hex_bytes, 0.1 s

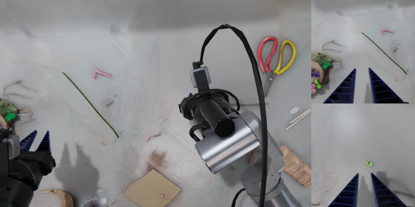R 135 719 -48, -9 95 30, 96 0 27, 29. L -270 621 -141, 4 82 57, 100 0 -7, 29. Camera 762, 2 99 -11, 100 -2 0

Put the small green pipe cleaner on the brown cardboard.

81B8097FD801807814B63800800800800800800B57
